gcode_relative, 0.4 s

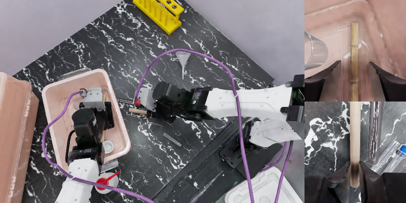R 277 -139 25, 44 35 -83, 62 -78 0, 14. L 419 10 31, 63 -51 -58, -63 -78 0, 48. Camera 152 6 776, 23 -20 -95, -66 -76 1

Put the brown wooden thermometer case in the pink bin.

T1 G91 G1 X0.3 Y0.6 Z0.6 A0.1 B0.1 C0.0 S0.4
T2 G91 G1 X0.0 Y0.0 Z0.0 A0.0 B0.0 C0.0 S47.9
